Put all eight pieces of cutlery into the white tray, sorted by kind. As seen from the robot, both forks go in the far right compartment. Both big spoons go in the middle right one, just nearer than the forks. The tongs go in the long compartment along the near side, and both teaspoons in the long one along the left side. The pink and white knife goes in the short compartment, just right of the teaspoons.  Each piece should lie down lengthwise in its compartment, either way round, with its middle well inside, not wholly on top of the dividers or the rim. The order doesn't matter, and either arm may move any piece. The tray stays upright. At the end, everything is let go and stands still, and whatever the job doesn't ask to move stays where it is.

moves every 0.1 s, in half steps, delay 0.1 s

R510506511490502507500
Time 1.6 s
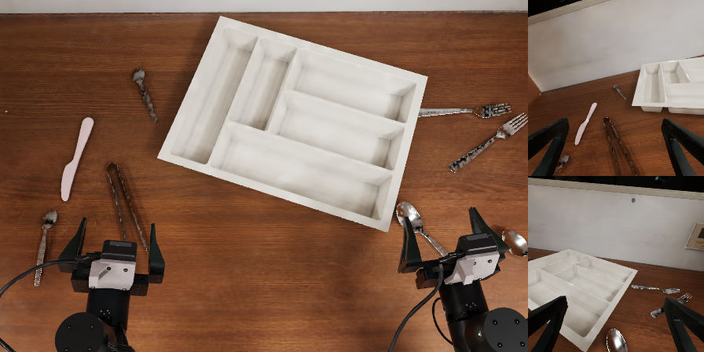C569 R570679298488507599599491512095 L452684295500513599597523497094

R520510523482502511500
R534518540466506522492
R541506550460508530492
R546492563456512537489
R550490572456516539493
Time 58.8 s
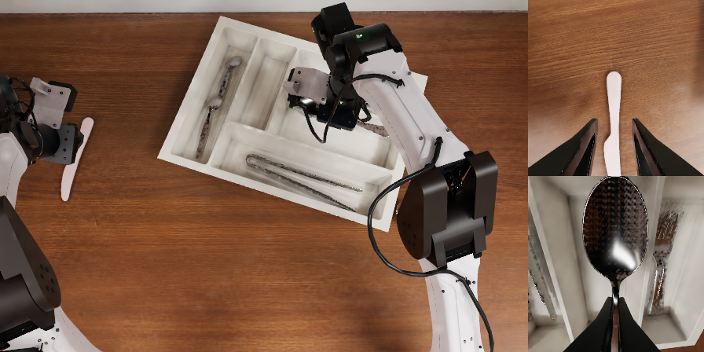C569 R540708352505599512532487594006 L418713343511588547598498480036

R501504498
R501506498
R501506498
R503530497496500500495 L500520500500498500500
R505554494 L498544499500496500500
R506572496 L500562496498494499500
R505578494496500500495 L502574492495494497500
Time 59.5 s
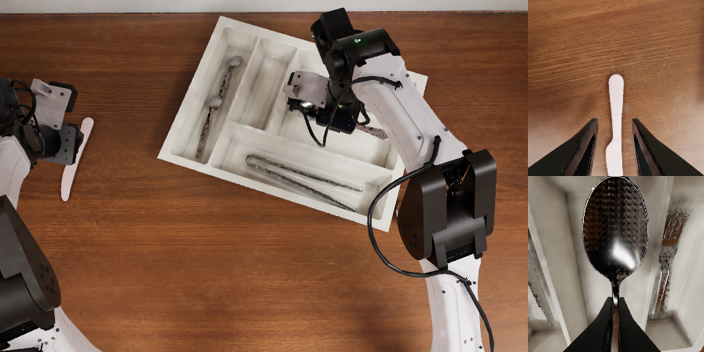C569 R540715351505599511532488594006 L418715344509586551598501480036

R503562497 L503576488491494496500
R501554498 L506574487487494494500
R500546500 L505560489489496495500
R501542498 L505546494492496494500
R501536498 L506538492492496494500
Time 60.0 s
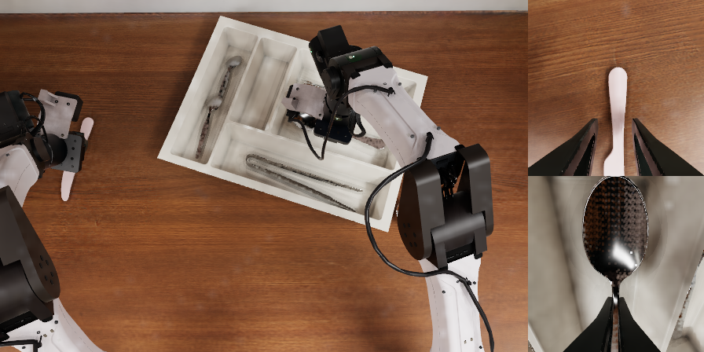C569 R540721351505599512532487594006 L417722343508586550598502481036

R502532496 L506536492492496494500
R501532498 L506536492492496494500
R501530498 L506534492492496494500
R501530498 L506534492492496494500
R502530496494500499495 L505528494493498497500
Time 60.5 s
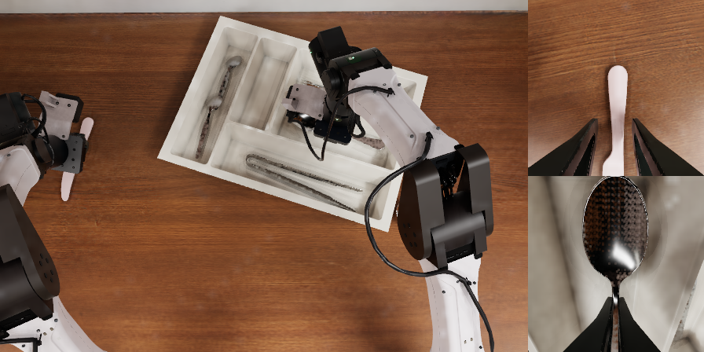C569 R540721351505599512532487594006 L418725343509587549598500482036

R503528495494500499495 L503516497
R502522496 L503508499
R503510499 L503508499
L503508499
L501508498
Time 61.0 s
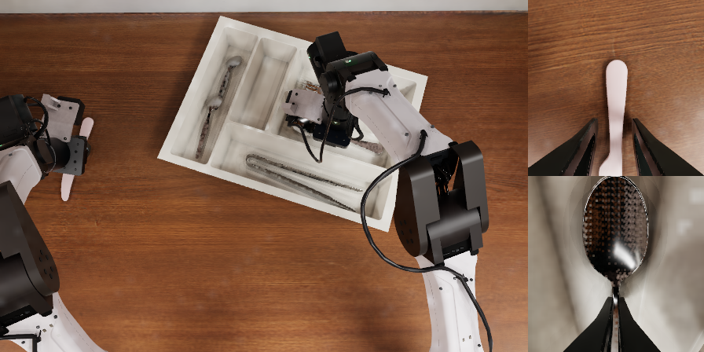C569 R540725350505599510532489594006 L418726343509587548598499482036

L501508498
L501508498
R502500501500500500519 L501508498498500499464
R502500501500500500519 L499508497498500499464
R502498501500500500513 L503508495496500498486
R502496501 L504506495496500498486
R500466500 L504506495496500498486
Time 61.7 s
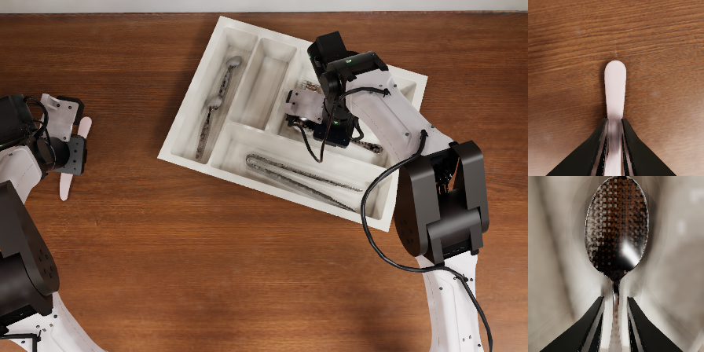C569 R540725350505599510532489594023 L417726343508587549599500483015

R500438500 L504504495
R500388504 L503476495
R497344516512502503500 L502446496
R526358481514514509505 L511398505
R557386443516524512505 L520354518508502502490
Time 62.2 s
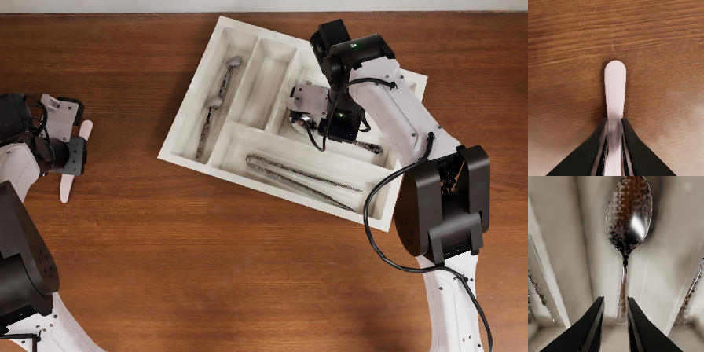C569 R542712347507600503532494595025 L419725339512590541599495484015

R588422400511534514506 L557334548519504507490
R596450384509538513500 L590324581529508509490
R592470377505538513506 L627358588528508506490
R588480373502538514500 L639394580523506502490
R587484379502538514506 L639422571519502502490
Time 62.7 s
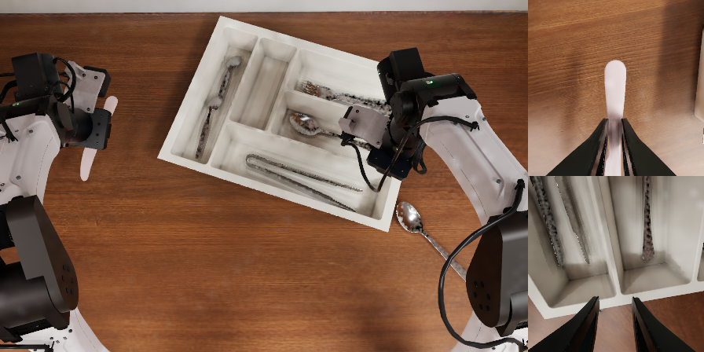C569 R564706322503600504553495585035 L439708349514590542597496476015

R586488381504538515500 L637432575520500500490
R575502396505534513505 L639448576518500499490
R563516408504528511500 L640462574515500500490
R537530440505518509500 L640462574515500500490
R519538463503508508500 L642454575516500499490
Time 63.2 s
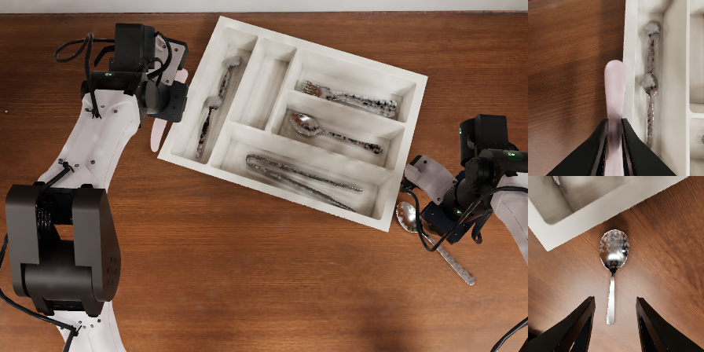C569 R582711300498600503573500569041 L471706361516588545596498470015

R505520485504502506500 L640452574516500499490
R496502494505500504500 L641456572515500496490
R495492502505498503500 L628464566515500496490
R494490504505498503500 L618470559515500496490
R495490502505498503500 L586480547514498498490
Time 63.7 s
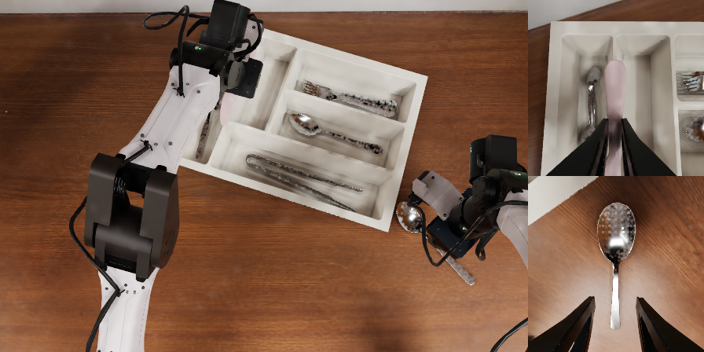C569 R583715297496600502573501568041 L500708374518586547594499466015

R495490502505500503500 L562486538514498498490
R497490503 L530476525512496499490
R497490503 L513464519510498498490
R499494502 L507450519512498497490
R499498502 L508446517512500497490
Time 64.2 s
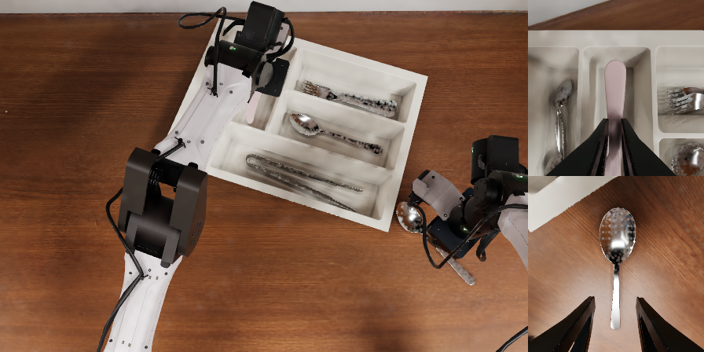C569 R583714298495600505573500568041 L507713376517586548594499467015

L506448516512500497490
L508448515512500497490
L506458511510500498490
L506464507508500497490
L505470504505500498490
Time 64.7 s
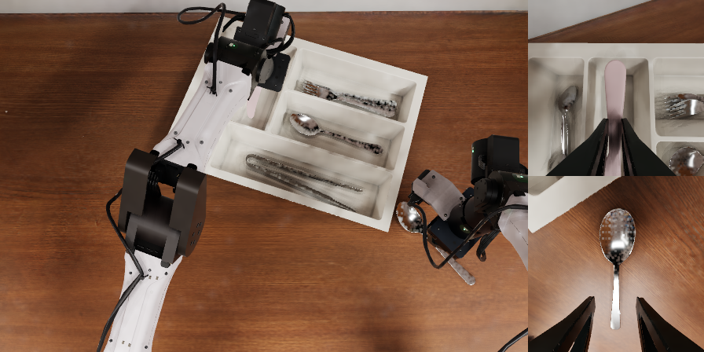C569 R583714298495600505573500568041 L507710378517585550595500467015

L504474502
L504476502
L503482499
L500484500
L500484500
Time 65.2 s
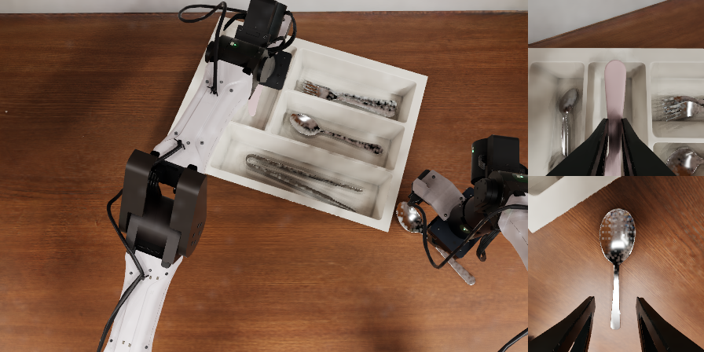C569 R583714298495600505573500568041 L508709378518584551594500467015

L500484500
L500486500
L500494500
hold
hold
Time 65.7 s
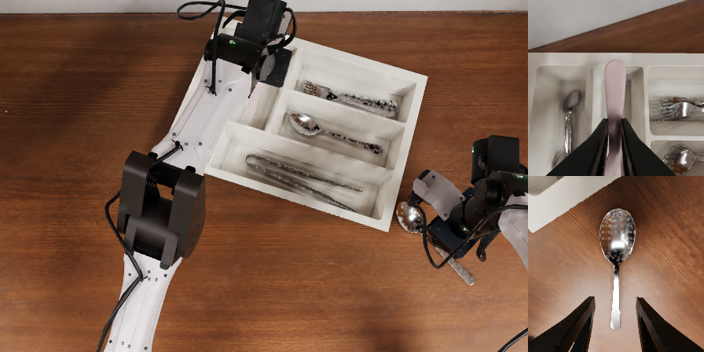C569 R583714298495600505573500568041 L508706378518583552595500467015

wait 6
R500524500 L499522497
R502548501500504500500 L500540496
R500568491496504500500 L500568491
R499576478488504501500 L497588483493502501490
R499562478490504502500 L495582482493502501490
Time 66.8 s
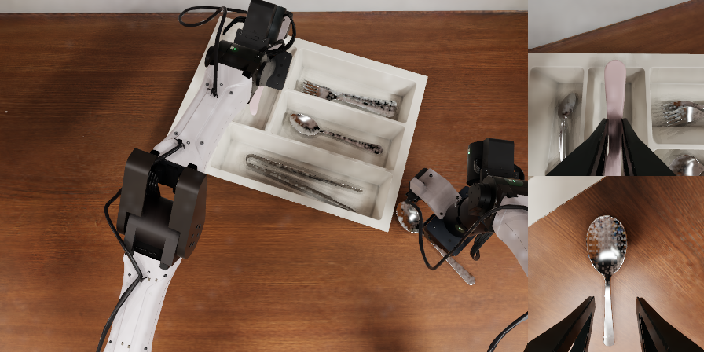C569 R583721300496600509574497567041 L509712379519582554595500467015

R498548479491502500500 L494572484493502501490
R499534482491502500500 L496558485492502503490
R499524482493502501500 L495552487492502503490
R499518484493502501500 L495548487492500503490
R499516484493500501500 L495548487492502503490
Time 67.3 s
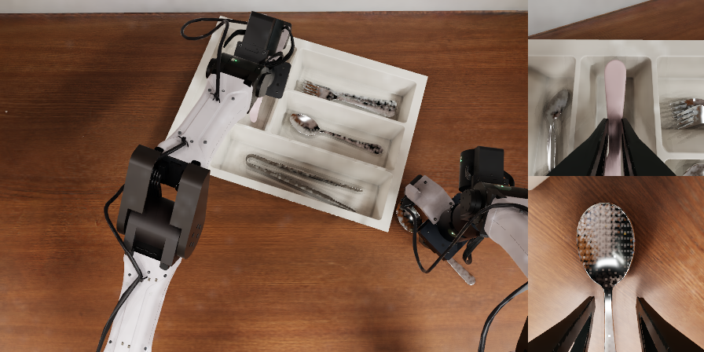C569 R583726300496600508575498567041 L509715379519581555595500467015

R500514485493500501500 L494550484492502503490
R500514485493500501500 L494550484492502503490
R500512487 L494548484490502502490
R500508491 L495542487492502503490
R502506492 L496538489492502503490
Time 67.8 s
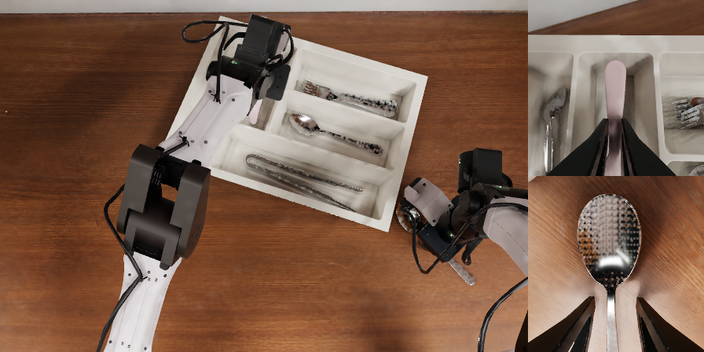C569 R583727299495600506575499567041 L508717379519582554595500467015

R502506492 L495532491495500502490
R502506492 L496528494
R502506492 L496524494
R502506492 L498516499
R502506492 L498512499
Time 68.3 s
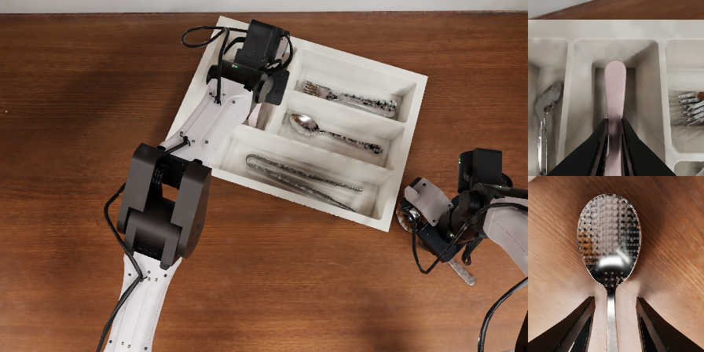C569 R583727299495600506575499567041 L508720377518583553595500467015

R500506491 L500510500
R502506492
R502506492
R502506492
R502506492
R502506492498500499460 L500498500500500500514
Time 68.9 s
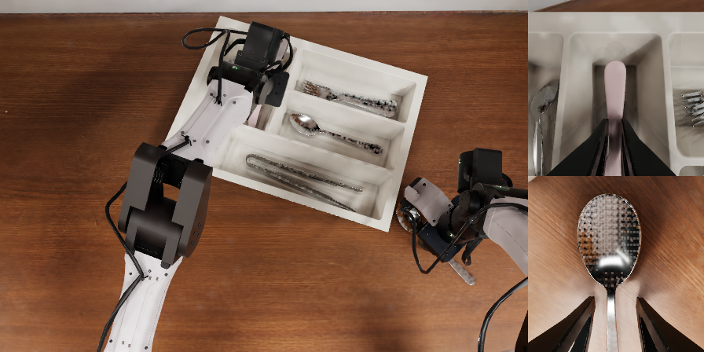C569 R583727299495600506575499567041 L508721377518583552595500467015

R500506491498500499460 L500498500500500500512
R504506495499500497484 L500496500500500500510
R507506494497500497493 L499496502
R507504494497500497493 L499464502
R505502494497500497493 L499432502
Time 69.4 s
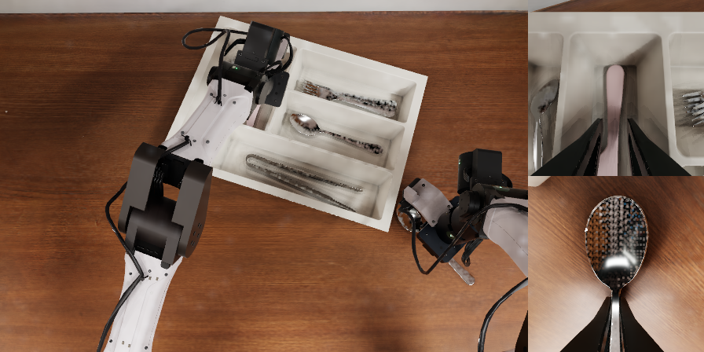C569 R582727299493600506575501567008 L508722376518584551595500467026

R507490494 L498376504
R510476493 L498326510511500496500
R516470494 L456342475514500493540
R523466502 L419364441519500491540
R524458515509500495493 L385396400513502495522
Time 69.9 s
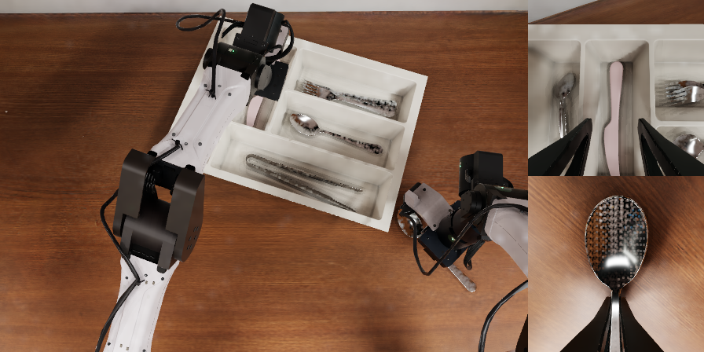C569 R583726295493600501576505565008 L503708369518586548594499467065

R520448523511498494493 L367420392510502498505
R515422529514496493493 L370440391507502499500
R513398533516496494493 L379450389507506499500
R514360537516496494493 L398450402510508498500
R513334539518496495493 L412450415510508498500
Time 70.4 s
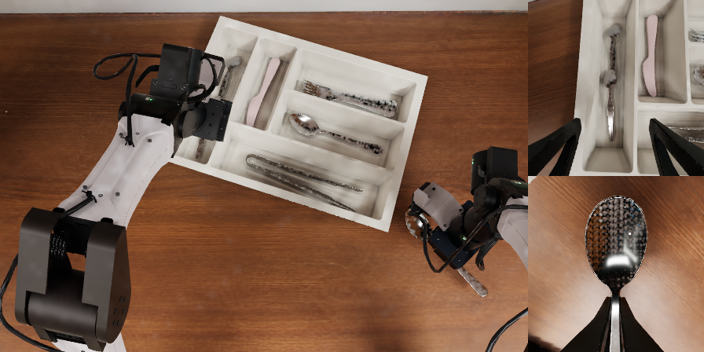C569 R583714293492600497575508565008 L475701346516586548595499470070

R480360577520486494493 L437454436510508498500
R445398609520476494493 L453460449510508498500
R409446625513466495493 L476466471510508498500
R393480627505466498493 L492470485510508498500
R390492628503468497493 L500470496509506500500
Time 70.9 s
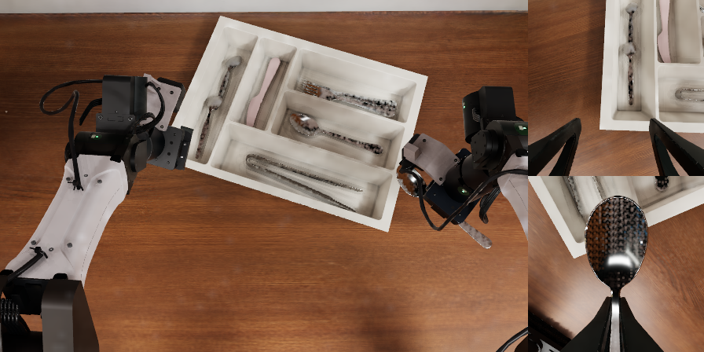C569 R571698312494600502563502578008 L465699337518585549595498469070

R389490629505468498493 L500470496507504499500
R388490631507466499493 L499468497509504500500
R388494631507466499493 L499468497509502500500
R399508618509466500493 L499474497507502499500
R409522606509468500493 L498486499
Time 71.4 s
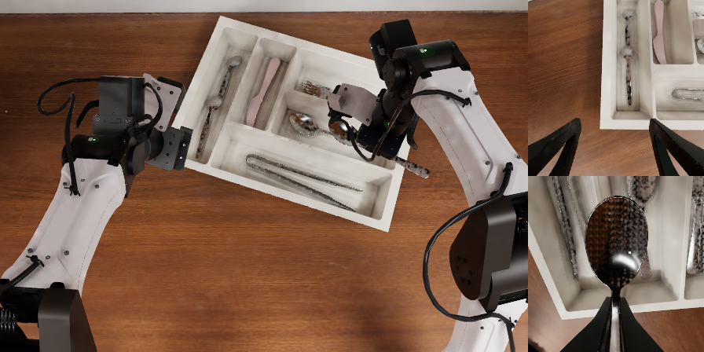C569 R547701338493600500544503590008 L466695337519583552594499467070

R438534573507474499493
R459540550507482499493
R479520526506488501493
R487496523509492500493
R489482519511492501493
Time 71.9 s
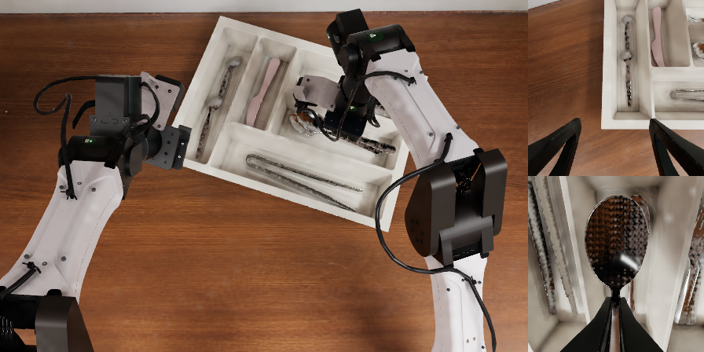C569 R540711345494600498536505593008 L466695337519583553594499466070

R489480519511494501493
R490480517509494500493
R491480515509494500493
R490486511506496501493
R495494502
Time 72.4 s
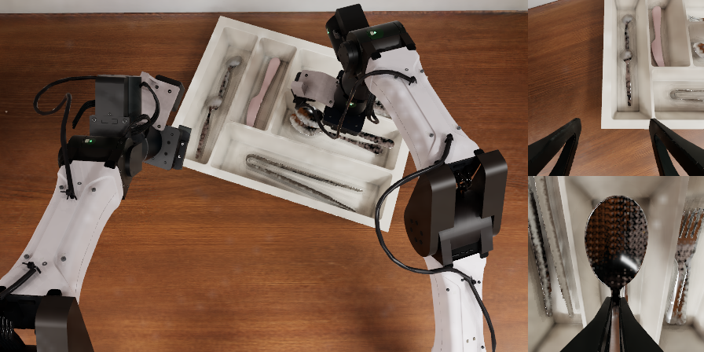C569 R539709347493600501534502594008 L466695337519583552594499466070

R499494502
R501496503
hold
hold
hold
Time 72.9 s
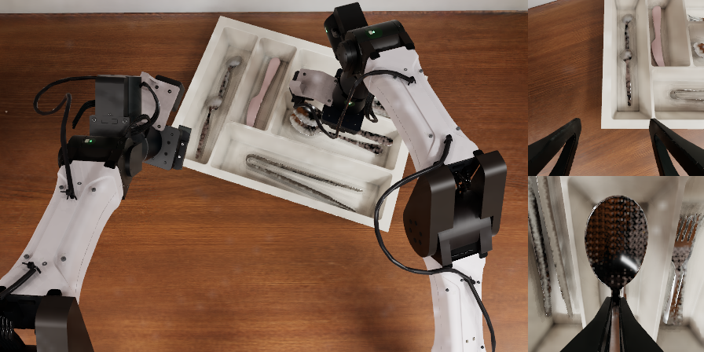C569 R539708347493600502533501594008 L466695337519583552594499466070

hold
R500512500
R499524502
R499550502
R501574494
R504582482491498496493
R506578478488498497493
